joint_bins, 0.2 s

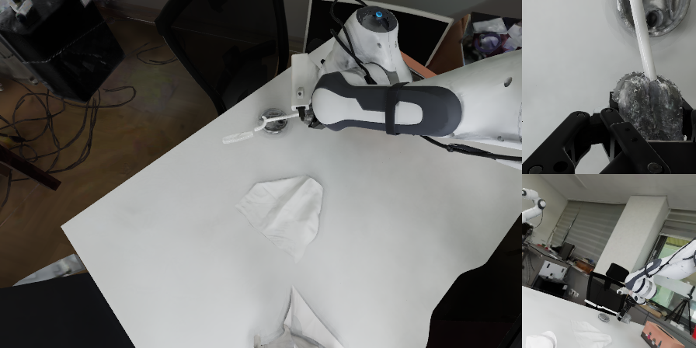R joints 11 66 -18 -68 27 143 116, 803 -18 85, 22 0 -98, 75 -64 16, 52. Camera 497 403 722, 35 -27 -89, -61 -79 0

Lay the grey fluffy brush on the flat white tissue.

129 127 127 127 129 128 127 35
